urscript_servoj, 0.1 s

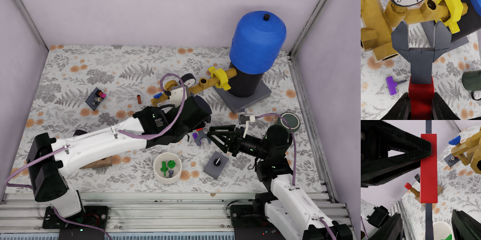R joints 9 46 12 30 -59 37, 212 -130 219, 39 92 -4, 68 -32 -66, 43. L joints -65 96 89 -40 -28 -67, 261 -68 251, 67 -34 -66, 4 -87 49, 19. Camera -161 4 956, 49 -4 -87, -1 -100 4
servoj([0.1567, 0.8054, 0.2131, 0.5158, -1.0333, 0.6452]) # right
rq_move(139) # right
servoj([-1.1351, 1.6791, 1.5465, -0.7007, -0.4873, -1.1769]) # left
rq_move(204) # left

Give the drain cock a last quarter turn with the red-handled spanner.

servoj([0.2741, 0.8945, 0.2427, 0.6132, -0.8897, 0.6693]) # right
rq_move(135) # right
rq_move(255) # left
